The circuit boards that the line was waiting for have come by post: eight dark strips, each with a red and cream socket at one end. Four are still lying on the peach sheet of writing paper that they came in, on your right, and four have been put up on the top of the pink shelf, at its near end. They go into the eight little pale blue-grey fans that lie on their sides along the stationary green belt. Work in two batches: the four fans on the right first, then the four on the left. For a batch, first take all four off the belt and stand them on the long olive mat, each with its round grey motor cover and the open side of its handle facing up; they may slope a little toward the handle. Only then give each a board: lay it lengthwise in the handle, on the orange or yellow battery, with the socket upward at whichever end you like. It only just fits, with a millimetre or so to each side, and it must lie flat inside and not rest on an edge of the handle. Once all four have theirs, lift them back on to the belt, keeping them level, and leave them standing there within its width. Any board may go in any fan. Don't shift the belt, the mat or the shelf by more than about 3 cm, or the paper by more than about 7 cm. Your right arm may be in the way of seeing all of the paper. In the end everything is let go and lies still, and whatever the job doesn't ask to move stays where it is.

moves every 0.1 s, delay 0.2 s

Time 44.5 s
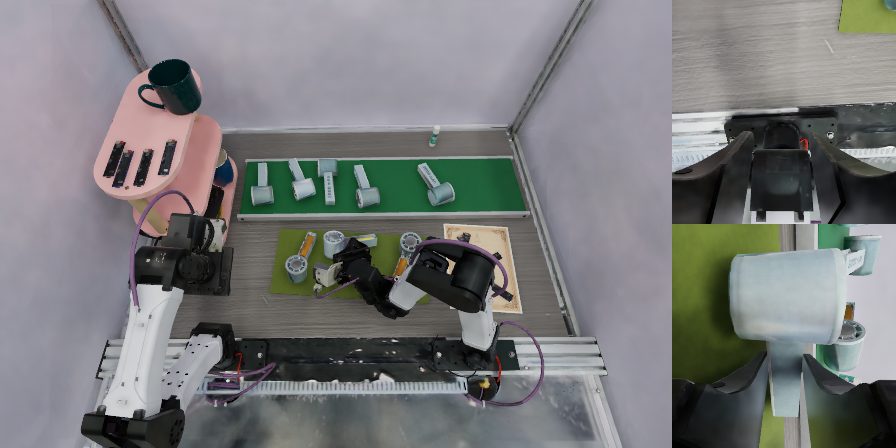C561 R504734365455537582504410543027 L428699322502594535600500495046

R499503500
R499502499499499498517
R500502499499499499517
R500502498499499499515
R500497499
R501496497501501501500
R502495495
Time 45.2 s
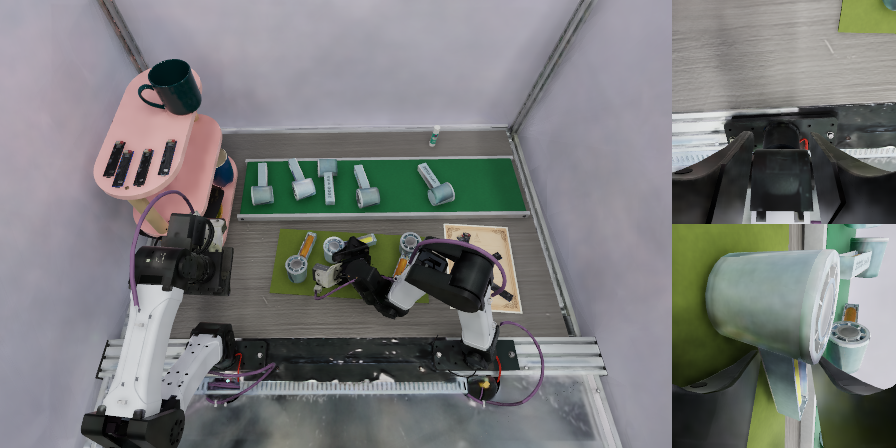C561 R504735365455539581501410544043 L428699322502594535600500495046

R504495491
R507495487
R511492482500502500500
R516489477499503499500
R518478475498503498500
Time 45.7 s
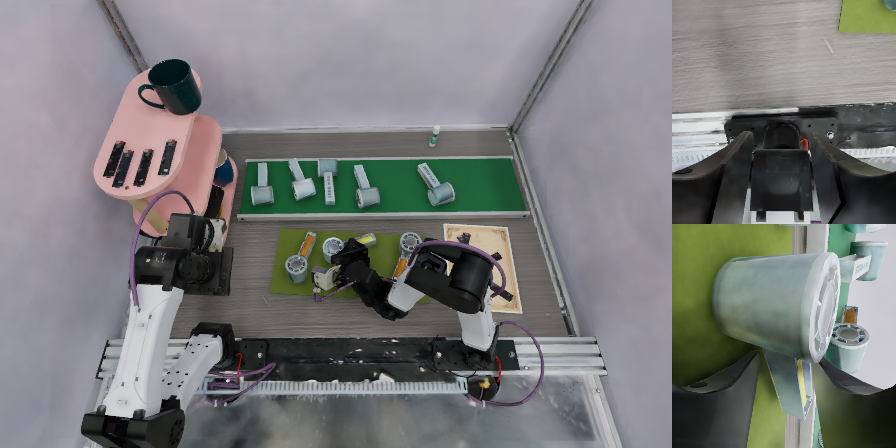C561 R503735363455539580500410543043 L428699322502594535600500495046

R519468476499504498500
R517453482499504499500
R516447485498504499500
R513451499493506498512
R507454512490509499512
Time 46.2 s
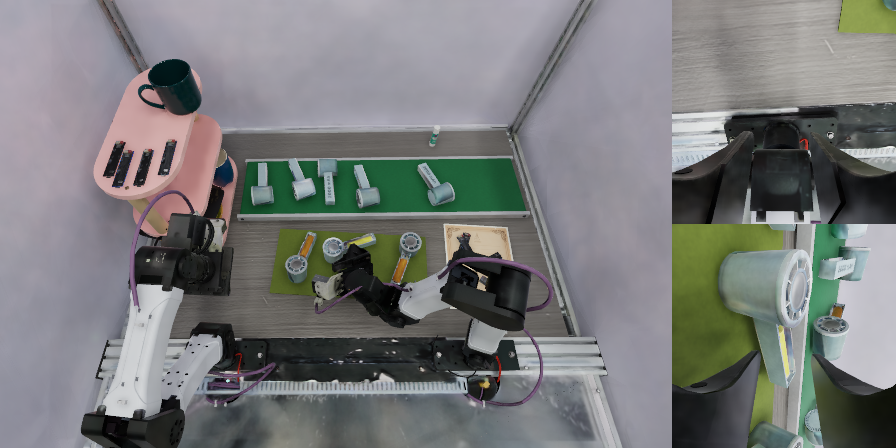C561 R504725354454542578495411545043 L428699322502594535600500495046

R506468533484514500509
R511484547478518501500
R522499560472524502500
R527510566469527503500
R538516564467529506500
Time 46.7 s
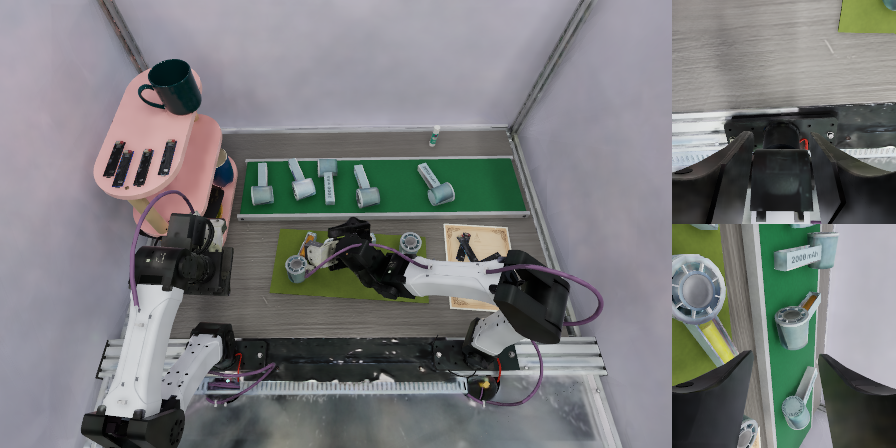C561 R504707365463550578504417555054 L428699322502594535600500495046

R547516560467531509500
R557514550467533511500
R561512544468534513500
R566512534469535515500
R571512527469536516500
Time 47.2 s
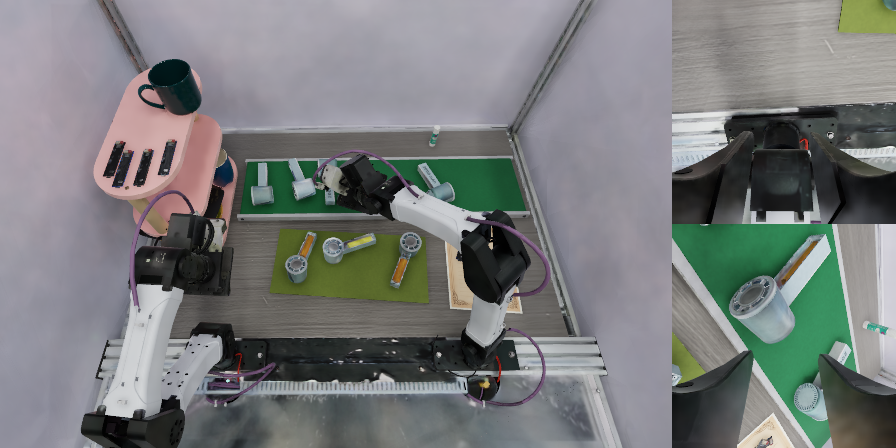C561 R519709395486574566536442573054 L428699322502594535600500495046

R576510519470538518500
R577507514472539519500
R572507508478537518500
R566508504482534517500
R549511499488526513500
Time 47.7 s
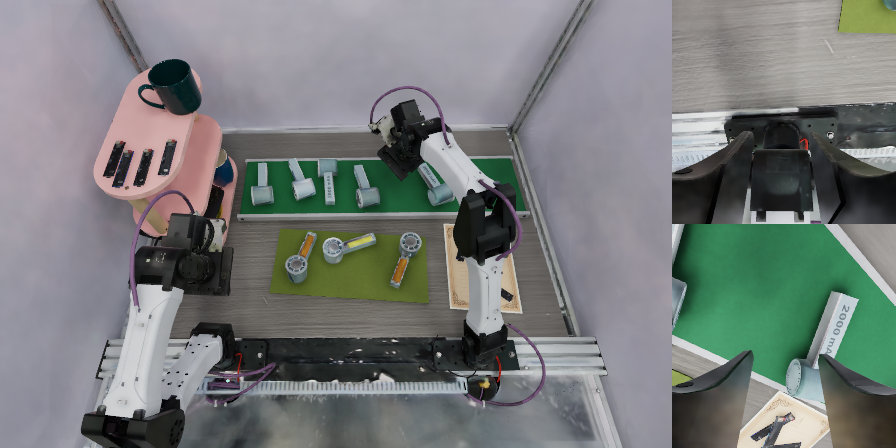C561 R548711413495590544577475558054 L428699322502594535600500495046

R536511500493519510500
R517512495495511507500
R506511493496507504500
R501509493497504503500
R500509494497503502500
